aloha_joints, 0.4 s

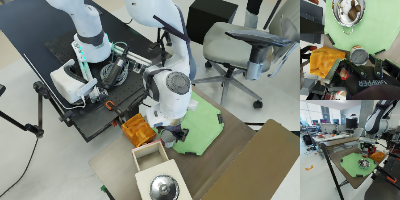R joints 8 37 -8 -124 13 160 61, 548 -15 52, 0 0 -100, 94 33 0, 77. Camera 760 -299 810, -43 37 -82, 65 76 0
[0.138, 0.645, -0.141, -2.160, 0.225, 2.791, 1.061, 0.86]

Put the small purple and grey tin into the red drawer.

[0.138, 0.645, -0.141, -2.160, 0.225, 2.791, 1.061, 0.29]
